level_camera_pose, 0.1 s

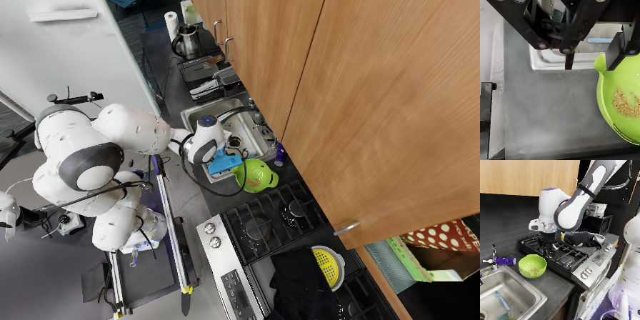R -74 1013 465, 12 99 -10, 94 -8 32, 39. Camera 1357, 0 89 45, 100 0 0
R481753366512599490594492532039

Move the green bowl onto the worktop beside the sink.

done
